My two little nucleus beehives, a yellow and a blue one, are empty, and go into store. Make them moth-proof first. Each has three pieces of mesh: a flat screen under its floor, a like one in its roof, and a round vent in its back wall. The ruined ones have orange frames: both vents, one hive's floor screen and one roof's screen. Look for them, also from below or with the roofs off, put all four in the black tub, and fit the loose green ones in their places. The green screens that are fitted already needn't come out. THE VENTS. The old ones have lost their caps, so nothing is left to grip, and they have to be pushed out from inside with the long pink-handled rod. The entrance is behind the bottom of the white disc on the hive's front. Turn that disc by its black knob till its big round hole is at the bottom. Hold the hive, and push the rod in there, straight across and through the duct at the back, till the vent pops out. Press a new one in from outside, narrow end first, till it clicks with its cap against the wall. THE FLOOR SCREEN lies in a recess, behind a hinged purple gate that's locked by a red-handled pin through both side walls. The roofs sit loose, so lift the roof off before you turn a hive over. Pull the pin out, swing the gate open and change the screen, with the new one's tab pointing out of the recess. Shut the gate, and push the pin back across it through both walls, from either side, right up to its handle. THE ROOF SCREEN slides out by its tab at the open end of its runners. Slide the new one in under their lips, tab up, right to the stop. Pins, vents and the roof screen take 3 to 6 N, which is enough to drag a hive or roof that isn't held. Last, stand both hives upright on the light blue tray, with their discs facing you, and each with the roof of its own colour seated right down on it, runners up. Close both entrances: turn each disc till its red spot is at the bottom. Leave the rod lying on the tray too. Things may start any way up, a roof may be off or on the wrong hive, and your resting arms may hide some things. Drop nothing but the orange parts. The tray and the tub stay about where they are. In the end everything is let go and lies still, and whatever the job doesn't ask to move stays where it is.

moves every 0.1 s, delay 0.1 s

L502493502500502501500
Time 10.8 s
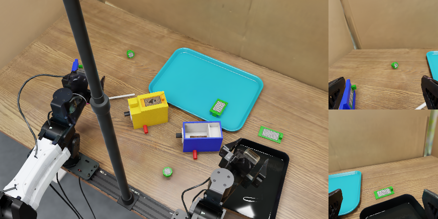C557 R564719356566502575574509434090 L435718428524504597596514476089

L505487504501503502500
L512483508498508504500
L516478510497511505500
L522480509494516507493
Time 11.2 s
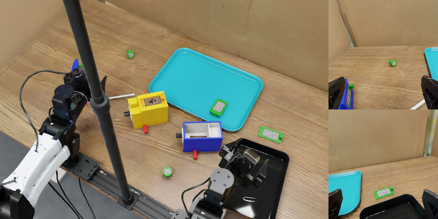C557 R564719356566502575574509434090 L437718430526510596595515472089

L527484508492519508493
L527486504492521509492
L526487500492522508495
L524486496493523508493
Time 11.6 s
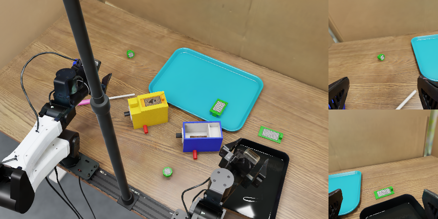C557 R564719356566502575574509434090 L444718432541530586586517453078

L524484494494524507495
L522485492495524507494
L521486490496524506500
L519487488496524506494
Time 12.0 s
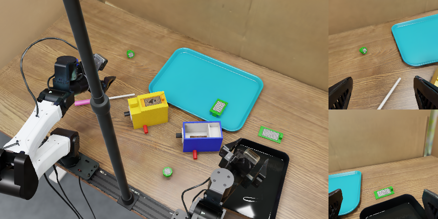C557 R564719356566502575574509434090 L449719430553544572575515436071

L518488487496524506495
L516489485497523506493
L515490484497523505495
L514492480498524505494
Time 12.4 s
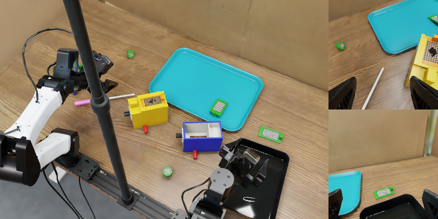C557 R564719356566502575574509434090 L453721424563558552558509419062

L514494476498525505500
L513497473498525504494
L512499472499525504495
L511495482502519501500
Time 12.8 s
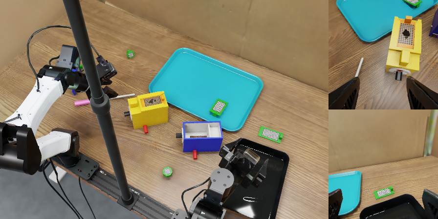C557 R564719356566502575574509434090 L455726414566570526538498407053

L510499490504514501500
L509504494504510501500
L508510493501508501500
L505514493500506502500
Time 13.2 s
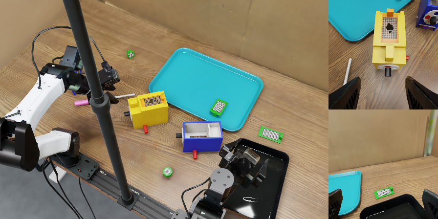C557 R564719356566502575574509434090 L457727411568571519527500404053

L503514494499504502500
L505510497500503501500
L507507499
L509507498499501500500
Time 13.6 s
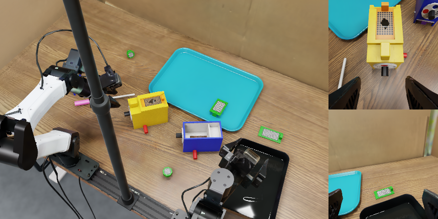C557 R564719356566502575574509434090 L458731410567573517525500403053

L509507498497500499500
L506506498497499499500
L505504500
L506501501500500498500
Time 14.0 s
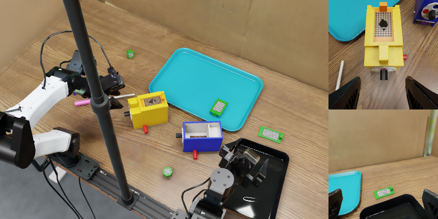C557 R564719356566502575574509434090 L460732410567573516525499403053

L506500501
L504501499
L503501498
L502501498
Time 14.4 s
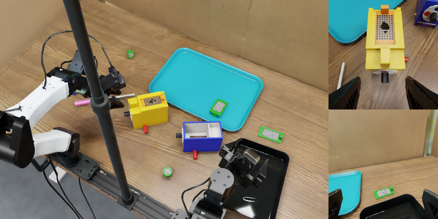C557 R564719356566502575574509434090 L461732410567572517525500403053

L502501498
L502501498
L502500498
L502500499
hold
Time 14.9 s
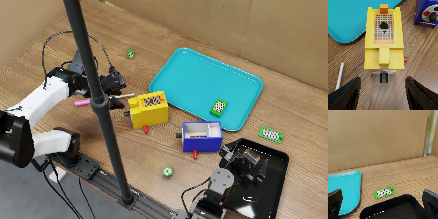C557 R564719356566502575574509434090 L461732410568572517525499403053

hold
hold
L503501500
L505503500
L509507501500500500493
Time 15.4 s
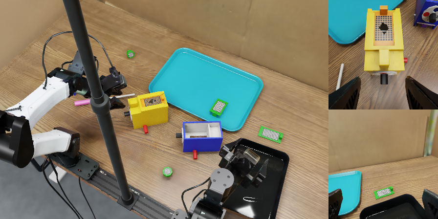C557 R564719356566502575574509434090 L462732410568571517524500403053

L512511502500500500493
L513515503500499501494
L511516503499498502500
L506512503498497503500
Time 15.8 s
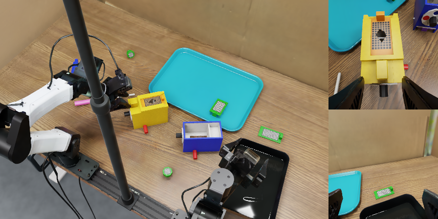C557 R564719356566502575574509434090 L468736411570569516521501402044

L504511504499497503500
L504509505500497502500
L503510504500497502500
L501507503499498502500
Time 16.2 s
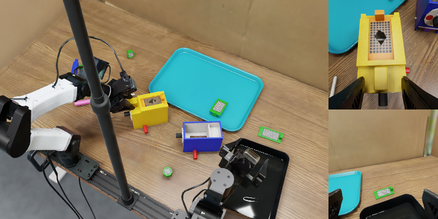C557 R564719356566502575574509434090 L470739411570570516522501402044

L501507503
L503506504
L503507503
L502507503
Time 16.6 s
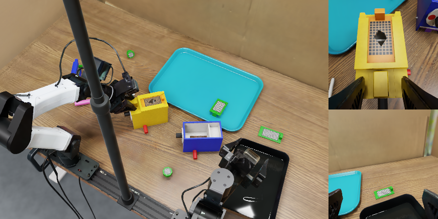C557 R564719356566502575574509434090 L472740412569570516522500402044

L501506503
L500504503
L499503502
L498502502
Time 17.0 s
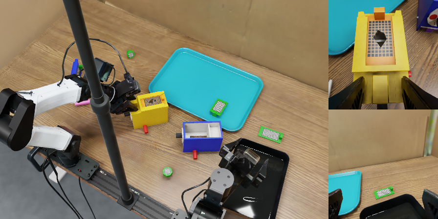C557 R564719356566502575574509434090 L472741412569570516522500402044

L498502502
L498501503501498501460
L498501503501498501460
L498501502501499501481
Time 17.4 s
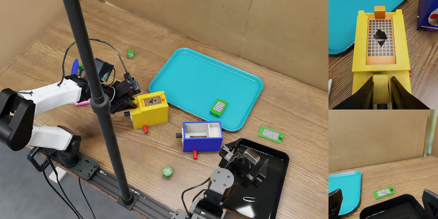C557 R564719356566502575574509434090 L472742412569571516523500403017

L499501501501499501485
L499501502501499501485
L498501502501499501485
L498501501
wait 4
L501489503502500499490
L503477506504500498490
L503470505504500498490
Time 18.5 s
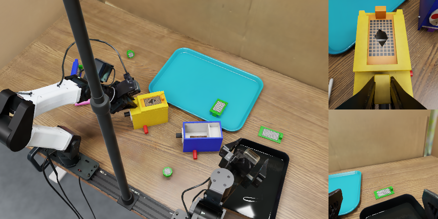C557 R564719356566502575574509434090 L472741412568571517524501403016

L504465506504500497490
L504455508505502495490
L504448509506503493490
L501454516505503493490
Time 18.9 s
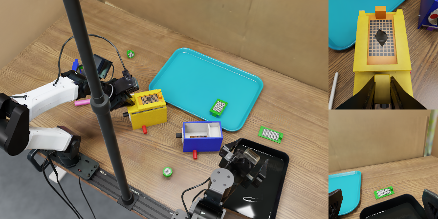C557 R564719356566502575574509434090 L470736412565574518525501403016

L497464523503503493490
L493477530503503493490
L492485535505504493490
L493486534506505493490
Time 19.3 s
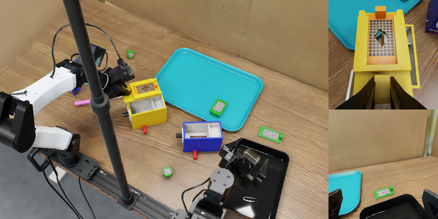C557 R564719356566502575574509434090 L466731419564574521529501404016

L492488535507505493490
L490489537507505492490
L488493538506505493490
L495489528506506493490
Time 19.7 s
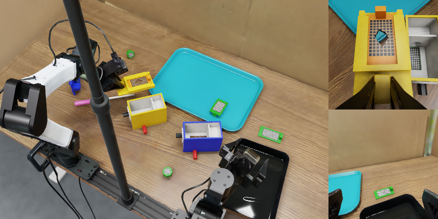C557 R564719356566502575574509434090 L459735430564574522532501405016

L495488529507505493490
L492489533508504492490
L486494540507503493490
L492491529506504493490
